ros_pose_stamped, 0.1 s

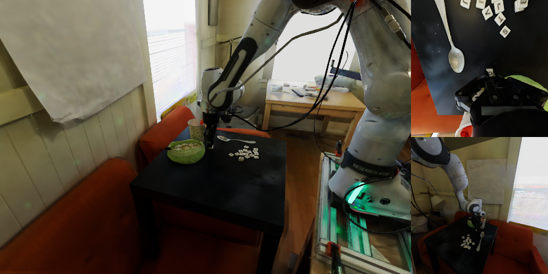R 562 -101 23, -1 0 -100, -17 99 0, 17. Camera 181 659 518, 42 -78 -47, -88 -48 0
pose: {position: {x: 0.5620, y: -0.1011, z: 0.0233}, orientation: {x: 0.085, y: -0.996, z: 0.000, w: 0.003}}
gripper: {position: 0.0173}

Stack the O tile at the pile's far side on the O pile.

pose: {position: {x: 0.5620, y: -0.1011, z: 0.0233}, orientation: {x: 0.085, y: -0.996, z: 0.001, w: 0.003}}
gripper: {position: 0.0032}
